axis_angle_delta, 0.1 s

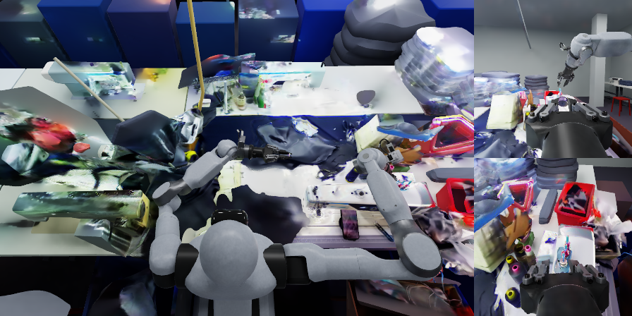R 388 -726 317, 14 -71 -69, -98 -18 -1, 39. L 485 -265 345, -17 -98 7, -98 17 4, 19. Camera -144 -17 1298, 54 0 -84, -1 -100 0

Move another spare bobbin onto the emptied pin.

right position: -1.3 -1.7 0.5; rotation: -0.38 0.42 -0.82 6.1; gripper: 4.0
left position: 0.0 0.0 0.0; gripper: 1.0
